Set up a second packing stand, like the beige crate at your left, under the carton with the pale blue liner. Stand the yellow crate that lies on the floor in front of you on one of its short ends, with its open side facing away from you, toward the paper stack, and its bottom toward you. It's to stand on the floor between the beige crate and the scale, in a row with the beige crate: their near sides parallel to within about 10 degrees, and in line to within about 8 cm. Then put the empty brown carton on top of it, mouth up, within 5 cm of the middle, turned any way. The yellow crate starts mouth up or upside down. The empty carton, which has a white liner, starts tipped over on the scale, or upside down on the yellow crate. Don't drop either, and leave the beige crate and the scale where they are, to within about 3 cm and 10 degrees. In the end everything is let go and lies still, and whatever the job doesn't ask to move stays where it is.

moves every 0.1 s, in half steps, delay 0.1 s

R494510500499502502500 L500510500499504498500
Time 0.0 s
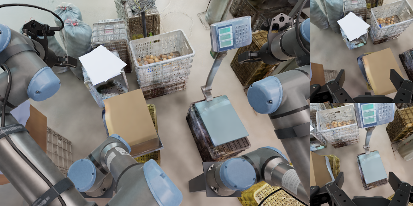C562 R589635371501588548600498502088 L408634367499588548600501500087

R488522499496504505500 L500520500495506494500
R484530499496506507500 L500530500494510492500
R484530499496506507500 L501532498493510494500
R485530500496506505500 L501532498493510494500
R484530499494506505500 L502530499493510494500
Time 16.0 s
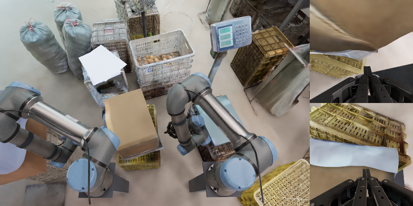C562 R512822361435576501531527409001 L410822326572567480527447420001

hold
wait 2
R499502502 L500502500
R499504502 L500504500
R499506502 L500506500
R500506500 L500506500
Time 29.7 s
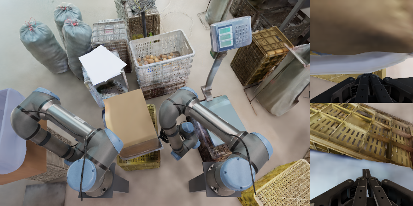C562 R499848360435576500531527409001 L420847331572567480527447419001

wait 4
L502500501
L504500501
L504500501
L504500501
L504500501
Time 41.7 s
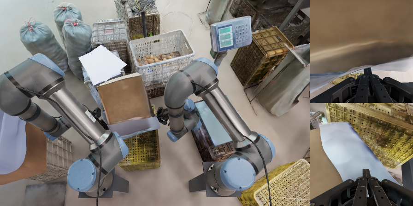C562 R493793377435576503528527408001 L418793354570568478525447419001

R496482501 L502484499
R496484501 L502486499
R496484499 L505488497
R496484501 L504488499
R496484501 L504486499
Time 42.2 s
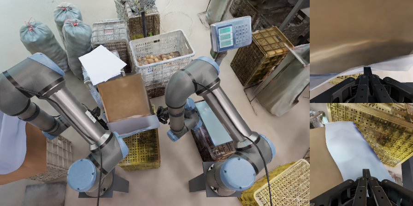C562 R493791377435576503528527408001 L418790354570568478525447419001

R496484501 L502486499
R498484499 L505486497
R498484499 L505488497
R496484501 L502486499
R496484501 L502486499
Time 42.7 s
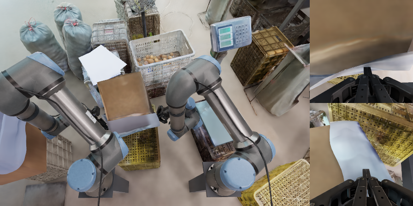C562 R493788377435576503528527408001 L418787354570568478525447419001

R496484501 L502486499
R496484499 L504488499
R496484501 L502488499
R496484501 L502488499
R496484501 L503486497
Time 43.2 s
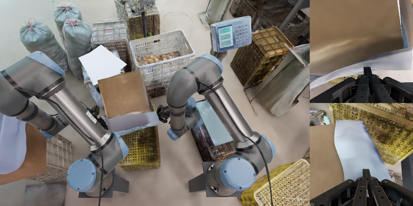C562 R493785377435576503528527408001 L418785355570568478525447419001

R498484499 L505486497
R498488499 L504490499
R498492501 L504496499
R496496501
R496496501
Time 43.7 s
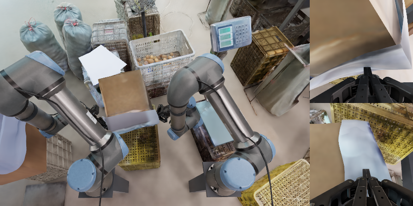C562 R493784377435576503528527408001 L418783354570567478525447419001

R500500500 L500500500
hold
R502500501 L498500499
hold
hold
hold
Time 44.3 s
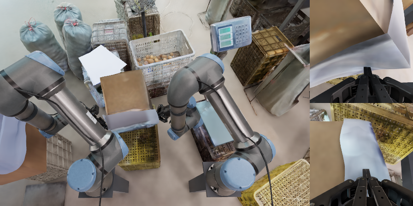C562 R493784377435576503528528408001 L418783354571567478524447419001

hold
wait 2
R500500500500502500499
R498500501
hold
R498500499 L501500498
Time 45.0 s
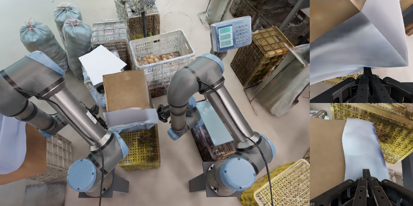C562 R493784377435576504527528408001 L418783354570567478525447419001

R499498498 L501498498
R499494498 L503494497
R499492498 L503492497
R498488499 L503490497
R498488499 L501490498
R498488499 L503490497
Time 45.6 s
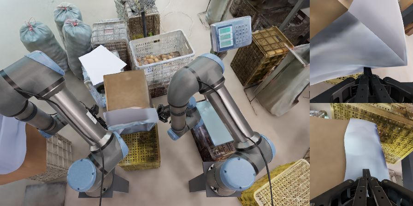C562 R493783377435576504527527408001 L418782354570567478525447419001

R497488497 L503490497
R497488497 L503492497
R497488497 L503490497
R494486498 L503490497
R492480498 L501490498
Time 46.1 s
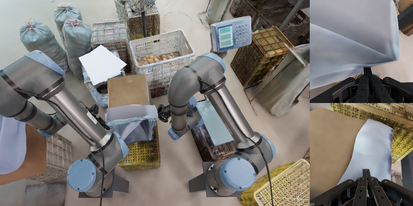C562 R494782377435576504527527408001 L418780354570567477525447419001

R494488498 L504492499
R494488498 L505492497
R495488496 L505490497
R495486496 L505488497
R495486496 L505488497
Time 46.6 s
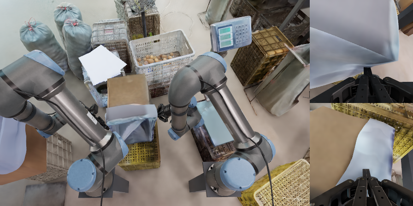C562 R494780376435576504527527407001 L418778353570568477525447419001

R494486498 L505490497
R494486498 L506490495
R494486498 L506490495
R497488497 L505492497
R496492499 L504496499
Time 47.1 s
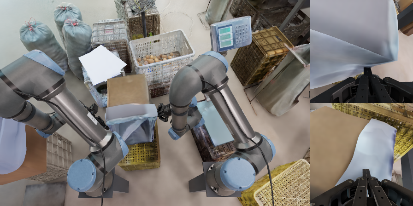C562 R494778376435576504527527408001 L418776353570568477525447419001

R496494499 L504498499
R494494500
R500500500 L500500500
hold
R502500501 L498500499
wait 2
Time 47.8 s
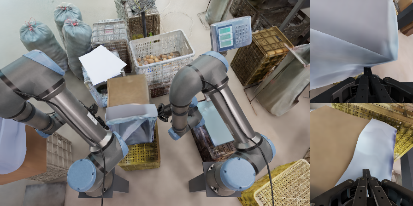C562 R494778376435576503527527408001 L418776353570567477524447419001

hold
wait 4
R512498501 L490496499
R523494500503500503499 L480492496
R534492499507500506499 L473488492
R532492499508500507499 L473486492
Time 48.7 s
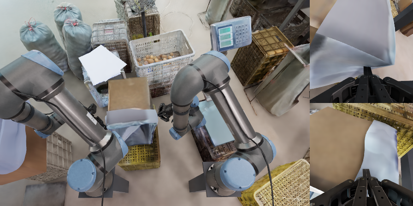C562 R496777376434575505527529408001 L416775352571567478525447419002

R534494497507500506499 L473486492
R526496497 L478490496
R521488492513498512514 L479480494504500501499
R515480486523496521511 L479468494
R511478482525496522540 L478460489506500502499
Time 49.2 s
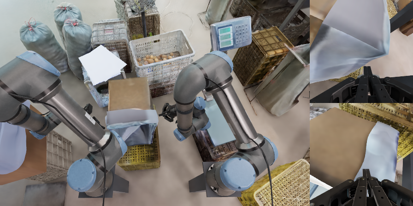C562 R502775376429570510525538411007 L411772351570568478525448418002

R506484485519496514530 L484466491504502501499
R504486487515498506530 L486470492506502502499
R504486487515498506518 L488470492506502502499
R502486486513498506506 L486468492506500502499
R501492490509498505500 L491478495
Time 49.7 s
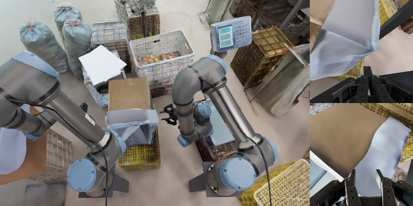C562 R503770373422560518522554418043 L407765349569569481525452416002

R500492487508498500531 L493478496504500501499
R499492483511498499531 L495476494506500502499
R496490478513498498531 L492466491508500502499
R494490477515498498520 L492466491508500502499
R493490479513500498508 L492466493508500502499
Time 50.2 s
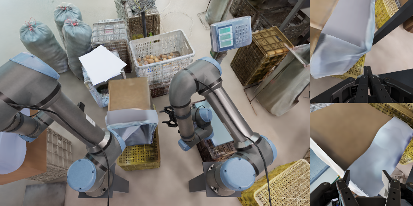C562 R503768370421557523523561424070 L405759348568571484526456414002

R495492480513500498500 L492470493508500502499
R490492478517500499514 L492470493508500502499
R486494475521498500514 L494470492508500502499
R481492472522498502514 L495468494508500502499
R484494475520500502500 L495472494508500502499
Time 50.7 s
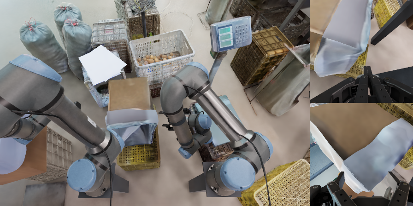C562 R501765366421554530523571434086 L403752347567573488527461412002

R481494474520502504500 L495474494506500502499
R480496475520502504500 L498476493506500502499
R478496475522500504500 L497476495506500502499
R481496480520500504500 L499478496506500500499
R477496479522500504500 L499480498506500500499
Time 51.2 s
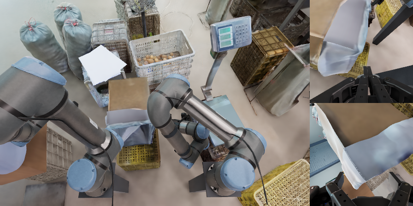C562 R496764360420546539520582446088 L401747346566575492527466410002

R476496481521502506500 L499480496506500500499
R473498480521502506500 L499478496508500502499
R478498483519502506500 L499480496506500502499
R476498483519500506500 L499480496506500502499
R473496484521500506500 L499482496506500502499
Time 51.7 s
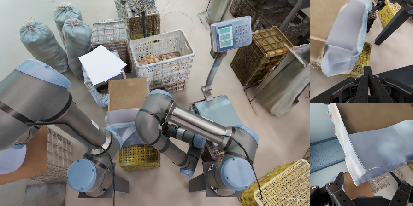C562 R491763357419535547516590460088 L401743345565576495528471408002

R470496483521502508500 L499480496506500502499
R473498484519502508500 L501482496506500502499
R473498484519502508500 L499480498506500502499
R472498488519500508500 L499480498506500502499
R472498488517502507500 L499480498506502502499
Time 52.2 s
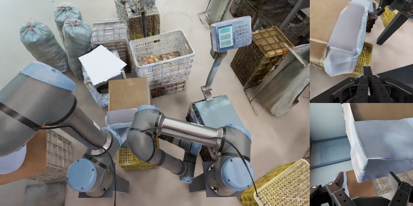C562 R485762353418522552510596474088 L400738344564577499528475407002

R476498489515502506500 L501484496
R479498488513502504500 L501486496504500501499
R486500492510500503500 L503490497
R487500494506500502500 L501490498504500499499
R487500496506500502500 L502488499504500499499
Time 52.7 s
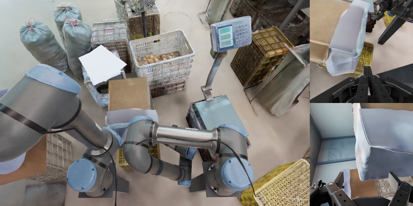C562 R480761351417513555506599484088 L400735344563577501528478407002

R482500497508500502500 L501486498506500502499
R484500497508500502500 L501486498
R487500496 L501488496504500501499
R489500495503500503500 L501490496
R488500497 L501490498504500501499
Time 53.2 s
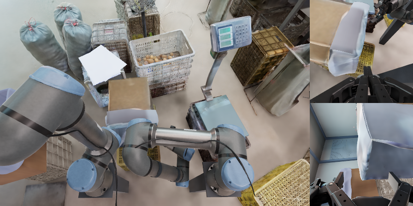C562 R477761350417510556504599489088 L399733343563578503528481406002

R490500497503500503500 L502492499
R490500497504500501500 L502492499
R490498497 L502494499502500499499
R492500498504500501500 L501494498
R494500498 L501494498
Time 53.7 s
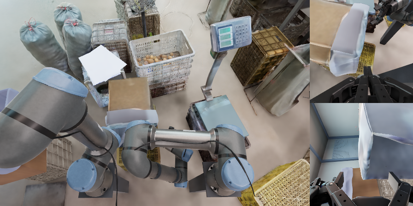C562 R475761350417507556502600491088 L399731343562578505528483406002

R492500498 L502494499502500501499
R494500498502500501500 L502494499
R492500498 L502494499
R492498498 L501496498
R494500498502500501500 L501496498502500501499
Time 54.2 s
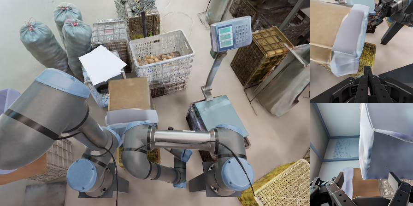C562 R474761350417505556501600493088 L399730343562578506528484405002

R492498498 L500496500
R494500498504500501500 L500494500
R494500498 L502494499502502501499
R494500498 L502494499
R494500498502500501500 L501494498
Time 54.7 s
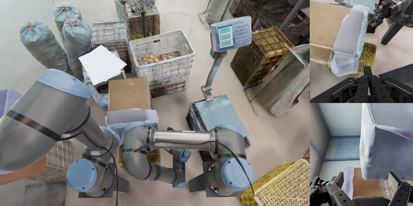C562 R472761349417504556501600495088 L399729343562578506528485405002

R494500498
hold
hold
hold
R488500505500504500486
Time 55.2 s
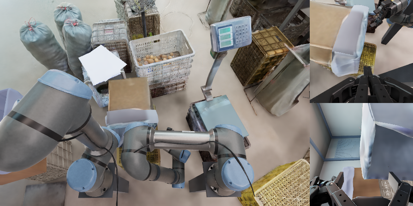C562 R472761349417503556500600496088 L399729343562578506528486405002

R478500510500506500486
R481500509500506500486
R491498504
R500500500
hold
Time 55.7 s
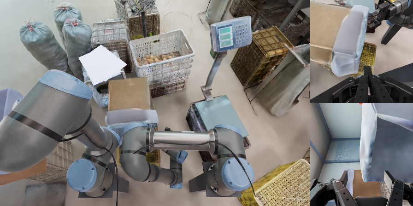C562 R469761351419503559500600496074 L399728343562578506528486405002

hold
hold
R500500500500500500460
R500500500500500500460
R500500500500500500460
R500500500500500500460
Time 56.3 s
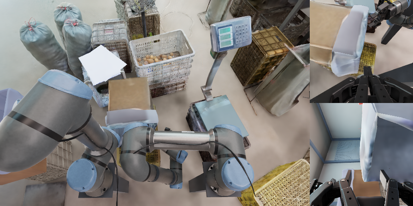C562 R469761351419503559500600496052 L399728343562578506528486405002

R500500500500500500460
R500500500500500500467
R500500500500500500476
R500500500500500500490
hold
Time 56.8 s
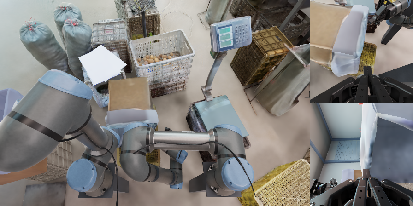C562 R469761351419503559500600496001 L399728343562578506528486405002

hold
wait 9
R500500500500498500540 L500492494504500501499
R502500501500498500540 L498484485508500502499
R502500501500498500540 L498482485508498502499
R502500501500498500540 L498482485508498502499
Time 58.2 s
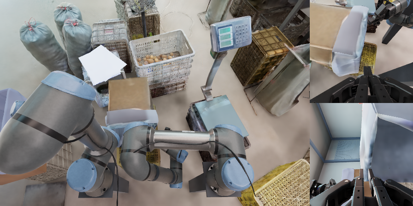C562 R469761351419503558500600496018 L399727341561579508528489405002

R502500501500496500537 L501480484508500502499
R502500501500496500525 L500482485508500502499
R502500501500496500514 L500482485508500502499
R502500499 L499482483508500502499
L498482485508500502499
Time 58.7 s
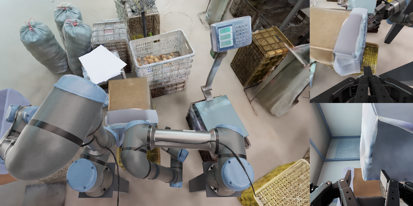C562 R469761351418503557500600496061 L399723338560579513529494404002

R492500506 L498492493
R480500513 L500498500
R470500516
R468498516500502500500
R468500516
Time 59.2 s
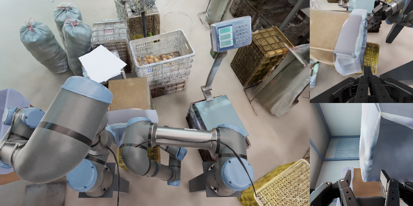C562 R466761353417503556501600496061 L399721336559579515528497404002

R470498516
R471498514500502500500
R480498511
R480498511500504500496
R483498510
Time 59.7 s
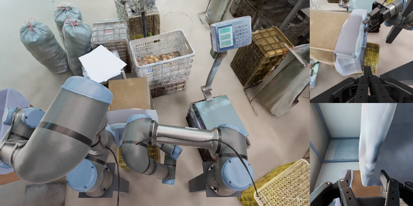C562 R461762356419504558502600496061 L399721336559579515529497404002

R480498513500504500500
R482498511499504502500
R484498512
R485496508499504502500
R486498506
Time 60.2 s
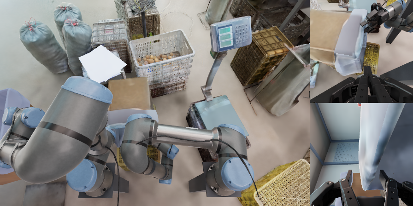C562 R457762358421504561501600495058 L399721336559579515529497404002

R486498506500504500500
R488498507
R490496507
R490496505501502502500
R490498505
